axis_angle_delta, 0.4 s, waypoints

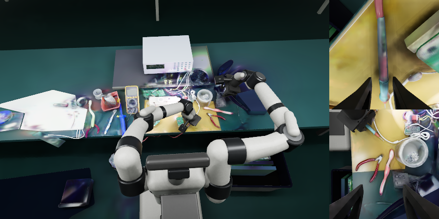R 468 -309 271, 6 34 -94, 100 -1 6, 52. L 421 -159 22, 19 -17 -97, 67 74 0, 26. Camera -154 45 1169, 50 -2 -86, -5 -100 0

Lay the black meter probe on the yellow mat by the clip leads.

right position: 0.0 0.0 0.0; gripper: 5.2
left position: -0.5 1.4 7.5; rotation: -0.69 0.68 -0.27 0.4; gripper: 2.8
